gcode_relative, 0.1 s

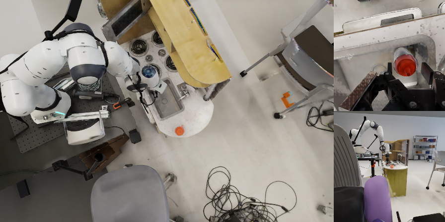R 524 -81 22, 0 0 -100, 14 99 0, 56. Camera 439 -490 1375, 8 19 -98, 92 -39 0

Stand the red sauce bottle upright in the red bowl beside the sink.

G91 G1 X0.0 Y0.0 Z0.0 A0.0 B0.0 C0.0 S55.7
